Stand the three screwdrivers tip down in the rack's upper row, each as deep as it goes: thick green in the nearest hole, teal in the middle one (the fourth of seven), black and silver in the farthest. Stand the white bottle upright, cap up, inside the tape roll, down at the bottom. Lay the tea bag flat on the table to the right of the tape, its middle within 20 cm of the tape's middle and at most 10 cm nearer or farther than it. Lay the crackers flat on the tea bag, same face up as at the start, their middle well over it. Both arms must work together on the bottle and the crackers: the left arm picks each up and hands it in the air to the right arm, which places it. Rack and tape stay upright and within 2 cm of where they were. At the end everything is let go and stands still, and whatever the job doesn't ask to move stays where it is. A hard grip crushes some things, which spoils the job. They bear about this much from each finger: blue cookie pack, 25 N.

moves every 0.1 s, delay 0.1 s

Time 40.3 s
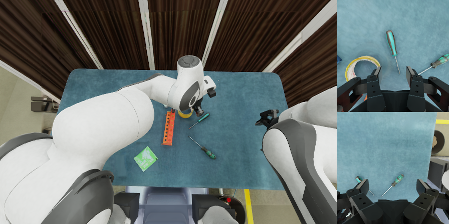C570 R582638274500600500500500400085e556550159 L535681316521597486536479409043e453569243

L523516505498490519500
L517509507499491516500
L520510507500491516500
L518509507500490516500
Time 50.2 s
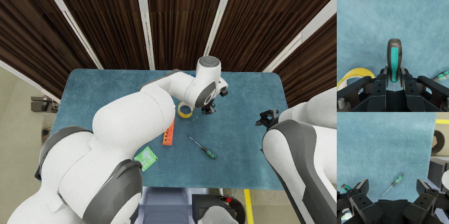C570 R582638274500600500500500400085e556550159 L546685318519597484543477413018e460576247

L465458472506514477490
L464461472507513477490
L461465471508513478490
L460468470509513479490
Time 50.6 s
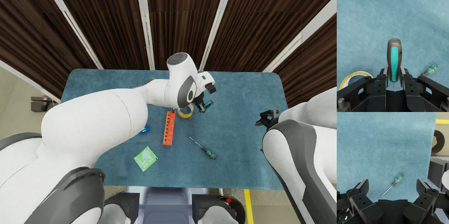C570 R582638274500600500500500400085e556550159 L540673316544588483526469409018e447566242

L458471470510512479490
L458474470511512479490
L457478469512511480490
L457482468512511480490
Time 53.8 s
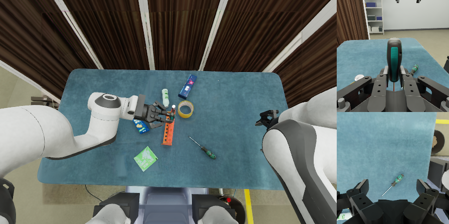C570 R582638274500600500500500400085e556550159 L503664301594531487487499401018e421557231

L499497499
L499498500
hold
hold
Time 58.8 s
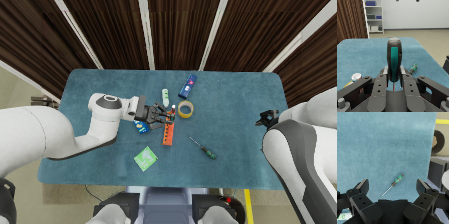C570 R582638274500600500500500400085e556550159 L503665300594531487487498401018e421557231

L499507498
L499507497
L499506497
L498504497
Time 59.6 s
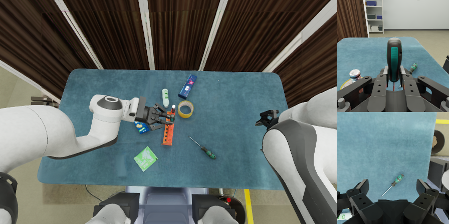C570 R582638274500600500500500400085e556550159 L503667300594531487488497401018e420558232

L499502498
L499501498
hold
hold
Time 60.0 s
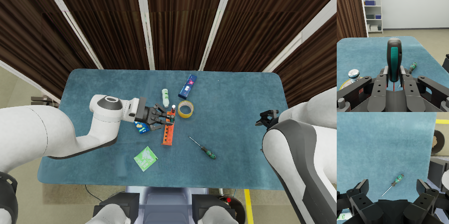C570 R582638274500600500500500400085e556550159 L503668299594531486486498401018e420558232

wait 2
L500504500
L500508500
L500516501
L500522501
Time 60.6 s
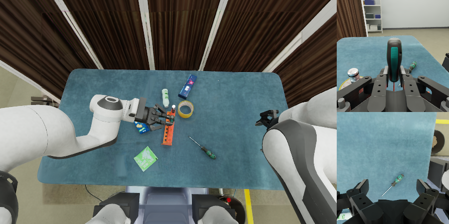C570 R582638274500600500500500400085e556550159 L503669299594532486486498401018e420559233

L501518501
L501518501
L502517502
L501516502
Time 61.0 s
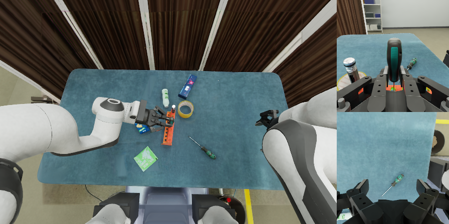C570 R582638274500600500500500400085e556550159 L502674299594532486486498401018e418561237

L502511502
L502509502
L501508502
L501509501
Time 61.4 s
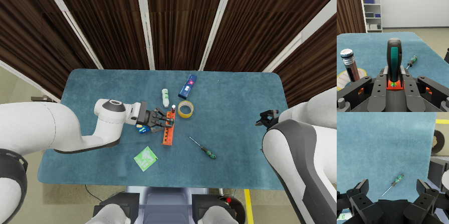C570 R582638274500600500500500400085e556550159 L502678299594532486486498401018e417564240

L501508501
L501508500
L501508500
L501505501
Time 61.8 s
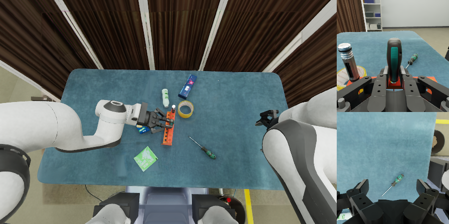C570 R582638274500600500500500400085e556550159 L502681299594532486486498401018e416565242

L501503501
hold
hold
hold
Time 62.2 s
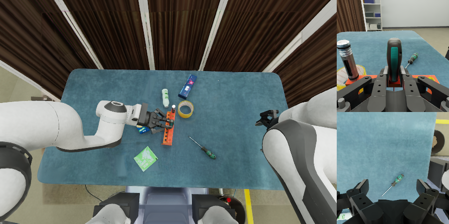C570 R582638274500600500500500400085e556550159 L503682299594531486486498401018e416566243

R506501500 L500500501501500500522
R512501500 L500500501500500500522
R527503500 L497499501500499500522
R540505500 L494498501500499500514
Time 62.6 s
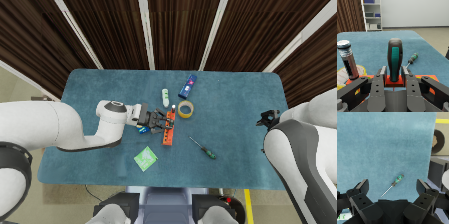C570 R583638274499600500499500400085e556550159 L502682299594532486486498401031e416566243

R540506501 L494498501500500500505
R546507502 L486493501
R549508504500497498500 L478489502
R542507505500497497500 L478487501
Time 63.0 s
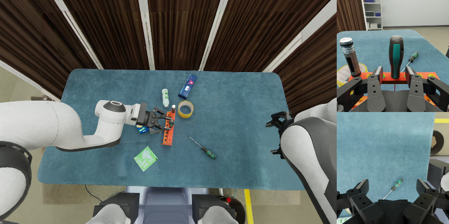C570 R592638272497600499497499400085e557550161 L501683300594533487486499401041e415566242

R537506506501497497500 L475476499501500502500
R531506506501497497500 L474466497503501505500
R523505506501496497500 L482453493506502511500
R518504505501496497500 L491445487507502516500
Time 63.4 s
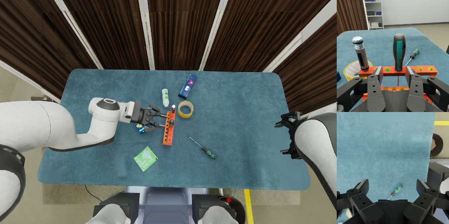C570 R600639272497600499497499400085e558548164 L494680303593535488486502401041e415564239

R514503504501497496500 L497453482505502514500
R511503504501497496500 L508456474506502517500
R511503504502497496500 L515461469506502519500
R510503504502497497500 L514470471505501517500
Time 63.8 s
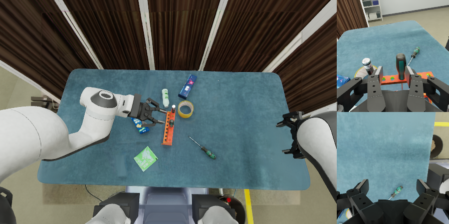C570 R602639273497600499497499400085e558548166 L495666303588547489482510402041e424554226

R508503502501497497500 L520476471507500519500
R505503501 L524482470508500521500
R502503500 L520489474507499518500
L523496472507499519500
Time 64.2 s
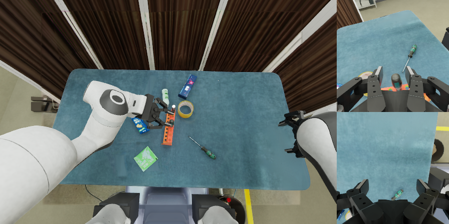C570 R605640274500600500500500400085e558548166 L503658298579561490475515404041e435548211

L524504471508499520500
L519508474507499518500
L521514473507500520500
L521519474507501521500
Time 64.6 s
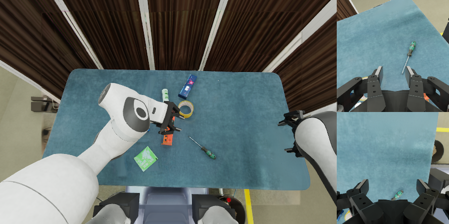C570 R604640274500600499500499400085e558548167 L513657292568573494470520407041e442547201

L516519478506500519500
L519523477506501519500
L519527478507501520500
L515527481506500518500
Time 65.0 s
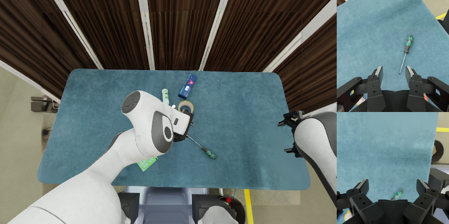C570 R604641274500600499500499400085e558548167 L522661286553585498462522410041e446547198

L519530481505501517500
L518533482504501517500
L514529486503500512500
L512525489501499508500
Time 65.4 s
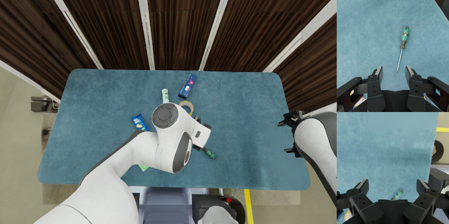C570 R604641274500600499500499400085e558548167 L529667281536593504453522414041e446548202

L512526489501499509500
L510524490501499508500
L517528486501500511500
L517526487501500510500
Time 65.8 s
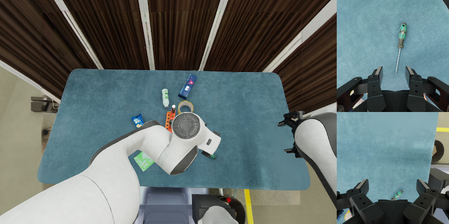C570 R604640273500600500500500400085e558548166 L533673279526596508448521417041e444549212

L521531486501501514500
L523535485502502517500
L519531488501501517500
L520532490502501518500
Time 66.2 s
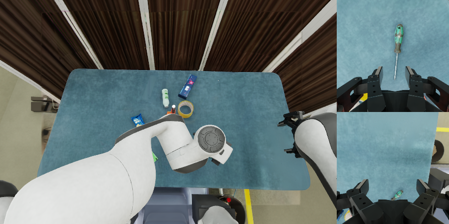C570 R604640273500600500500500400085e558548166 L540681274514598511441517421041e448554221

L518531493502500518500
L516529496503500517500
L511521499502499513500
L508518501502498511500
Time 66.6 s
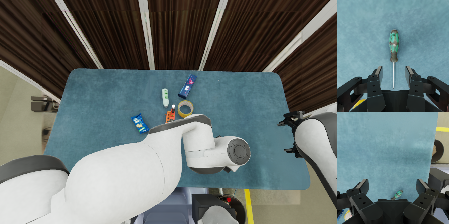C570 R604640273500600500500500400085e558548166 L547689269499599514435510425041e457560229

L505515503502498510500
L504513503502498510500
L504511502502498509500
L503509501502497508500
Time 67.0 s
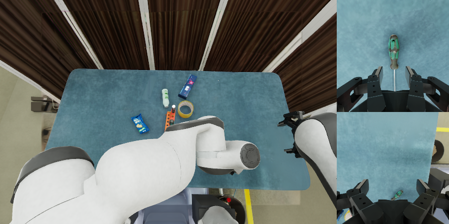C570 R604640273500600500500500400085e558548166 L550695268491599515432505427041e462565232

L502506502502497507500
L501505503502497507500
L500504503503497507500
L500504503503497507500
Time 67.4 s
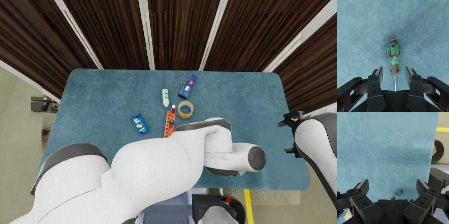C570 R604640273500600500500500400085e558548166 L552698268486598515431502428041e466568234

L499502503503497505500
L498500503502497504500
L496498504502496503500
L495496505502496503500
